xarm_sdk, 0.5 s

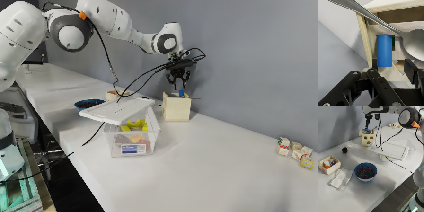R 804 -194 186, 31 -2 -95, -65 73 -22, 46. Camera 60 -749 367, 68 66 -32, 71 -71 6
arm.set_servo_cartesian([803.9, -194.0, 185.8, -166.8, 12.5, -135.6])
arm.set_gripper_position(444)

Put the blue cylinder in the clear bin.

arm.set_servo_cartesian([819.1, -197.2, 161.9, -165.7, 13.4, -135.1])
arm.set_gripper_position(448)
